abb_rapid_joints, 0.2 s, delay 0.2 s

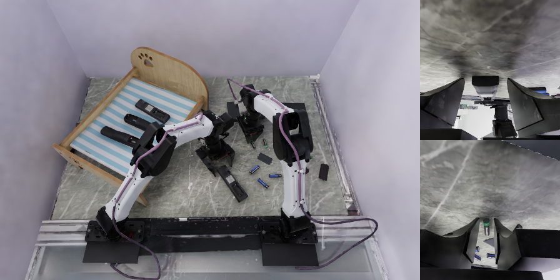R joints 16 129 97 -56 0 -7, 389 -201 13, 5 2 -100, 38 -93 0, 24. L joints -46 139 110 -64 15 -79, 251 -73 12, -22 -16 -96, 54 -84 2, 72. Camera -168 -15 958, 50 -1 -86, 1 -100 2
T_ROB_R: MoveAbsJ [15.6,128.7,97.0,-55.6,0.0,-6.8], vmax, fine, tool0;
T_ROB_R: g_MoveTo 24.1;
T_ROB_L: MoveAbsJ [-46.1,138.9,110.1,-63.9,15.2,-78.8], vmax, fine, tool0;
T_ROB_L: g_MoveTo 72.0;

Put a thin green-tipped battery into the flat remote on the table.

T_ROB_R: MoveAbsJ [15.4,129.7,97.9,-55.2,-0.5,-7.0], vmax, fine, tool0;
T_ROB_R: g_MoveTo 0.0;
T_ROB_L: MoveAbsJ [-46.7,138.0,109.9,-65.0,13.5,-78.5], vmax, fine, tool0;
T_ROB_L: g_MoveTo 72.4;
